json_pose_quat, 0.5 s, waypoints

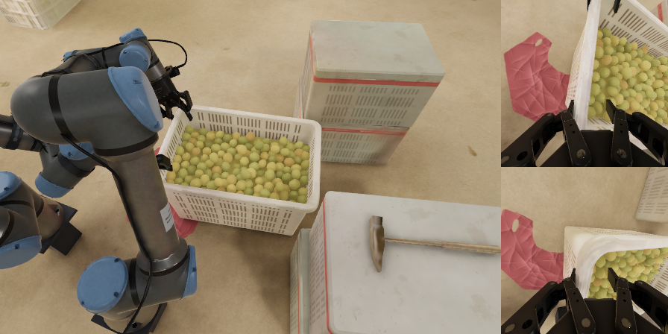R 534 42 283, -1 -47 -88, 52 -76 39, 57. L 330 -52 288, 50 -10 -86, 52 -76 39, 57. Camera 42 -585 1073, 48 32 -82, 56 -83 0
{"right": {"position": [0.534, 0.042, 0.283], "rotation": [0.230, 0.935, 0.261, -0.069], "gripper": 0.057}, "left": {"position": [0.330, -0.052, 0.288], "rotation": [0.135, 0.911, 0.319, 0.226], "gripper": 0.057}}

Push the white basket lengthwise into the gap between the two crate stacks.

{"right": {"position": [0.535, 0.039, 0.283], "rotation": [0.230, 0.935, 0.260, -0.068], "gripper": 0.056}, "left": {"position": [0.331, -0.054, 0.288], "rotation": [0.136, 0.910, 0.319, 0.226], "gripper": 0.056}}
